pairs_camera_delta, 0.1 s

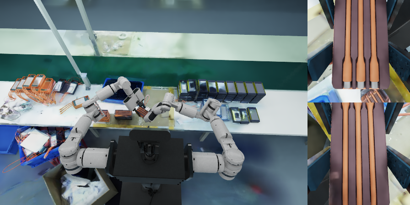R -55 95 1324, -41 19 89, 58 -70 41, 67. L -92 72 1340, 40 70 59, -58 69 -43, 70. Camera 1349, 0 -51 -86

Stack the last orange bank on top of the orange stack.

R: position x=-1 y=+0 z=-1 rotation rx=-0.2 ry=+0.1 rz=+0.0 grip=-40 | L: position x=+0 y=+0 z=+0 rotation rx=+0.1 ry=+0.0 rz=+0.0 grip=-40
